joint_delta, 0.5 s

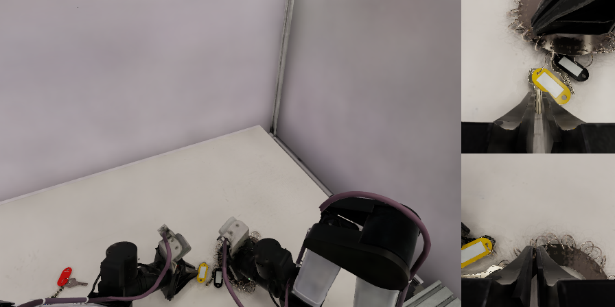R joints 29 102 12 74 8 -7, 330 -156 42, 90 34 -25, 39 -91 16, 6. L joints -39 121 54 44 39 13, 319 -72 31, 16 -92 -35, -98 -18 3, 6. Camera -33 0 714, 67 -33 -66, -44 -90 0

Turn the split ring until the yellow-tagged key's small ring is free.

R504413568266504495494 L544412371562353446494
